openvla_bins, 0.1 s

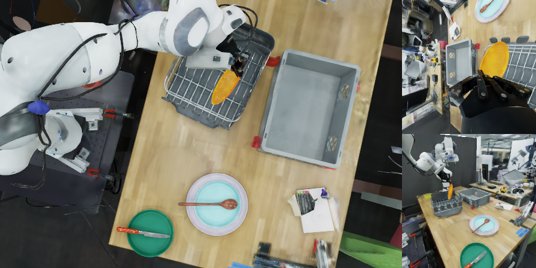R 119 -190 917, 47 45 76, -79 -16 58, 3. Camera 1207, 0 -6 -100

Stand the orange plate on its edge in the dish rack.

129 126 132 128 130 126 0
